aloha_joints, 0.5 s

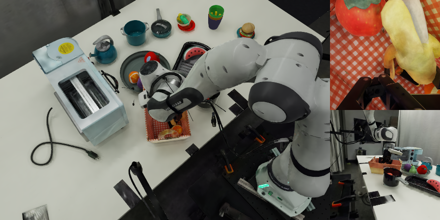R joints 22 22 -4 -126 0 134 -89, 464 147 32, -23 -11 -97, -92 -29 25, 60. Camera 113 469 1059, 35 -29 -89, -65 -76 -1
[0.387, 0.377, -0.068, -2.198, -0.005, 2.334, -1.548, 0.68]

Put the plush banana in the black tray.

[0.390, 0.301, -0.069, -2.174, -0.010, 2.225, -1.543, 0.23]
